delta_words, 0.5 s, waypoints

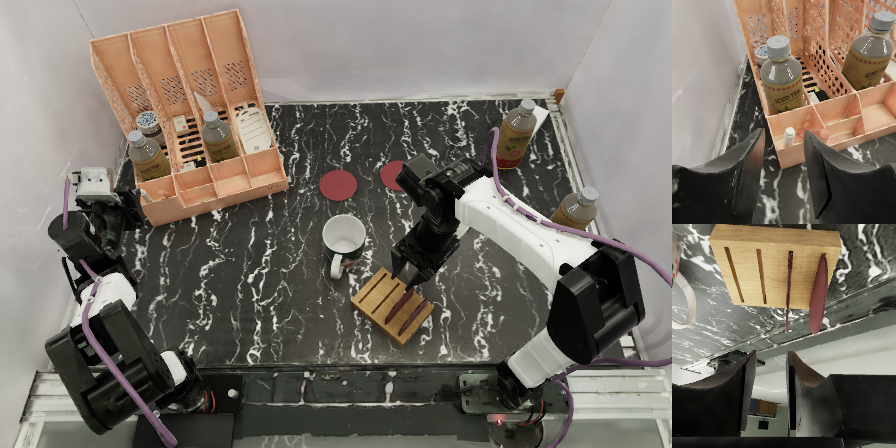R 102 797 358, -16 98 -9, 74 6 -67, 28. L -437 748 526, -3 7 100, 100 6 2, 34. Camera 938, -3 86 51, 100 3 0

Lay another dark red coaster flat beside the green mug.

R right 4 down 9 near 9 tipnear 2 tipright 2 close 1 L right 0 tipaway 0 close 1
